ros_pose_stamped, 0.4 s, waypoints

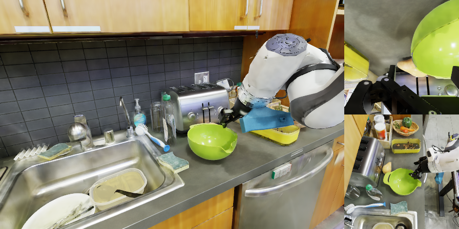R 425 115 136, 58 -25 -78, 36 93 -2, 80. Camera -4 573 403, 85 -41 -34, -45 -89 -6
pose: {position: {x: 0.4251, y: 0.1151, z: 0.1355}, orientation: {x: 0.170, y: 0.927, z: -0.073, w: 0.326}}
gripper: {position: 0.0799}

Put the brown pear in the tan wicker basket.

pose: {position: {x: 0.4572, y: 0.0661, z: 0.1454}, orientation: {x: -0.100, y: 0.928, z: -0.050, w: 0.354}}
gripper: {position: 0.0795}
